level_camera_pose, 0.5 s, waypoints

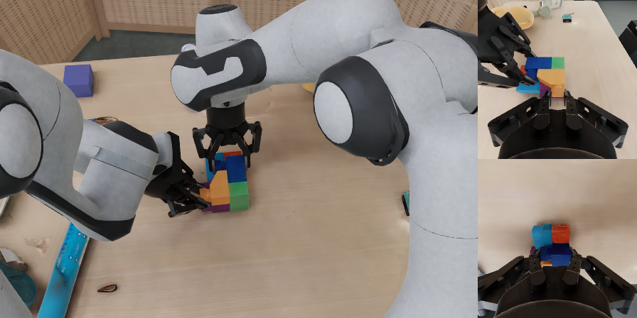R -19 1027 644, 5 92 -39, 99 0 12, 55. L -77 1029 571, 64 76 8, 12 1 -99, 23. Camera 1078, 0 84 54, 100 0 0
R495757411505592461599500512055 L481757393564576508512501401023

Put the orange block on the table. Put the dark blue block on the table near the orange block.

R501756412505592461599500512015 L481757393564576508512500401000
